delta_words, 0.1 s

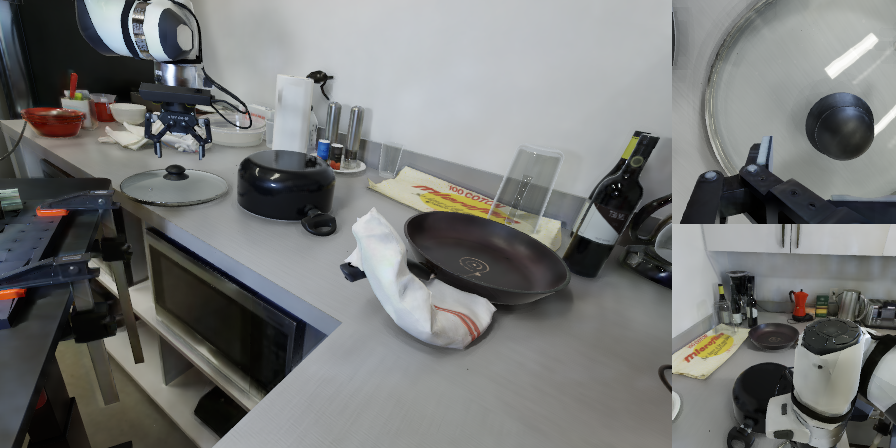R -352 265 809, 0 100 -4, -96 -1 -29, 88. Camera 342, 6 43 90, 99 -13 0

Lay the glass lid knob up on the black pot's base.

R left 7 up 1 away 1 tipaway 2 cw 2
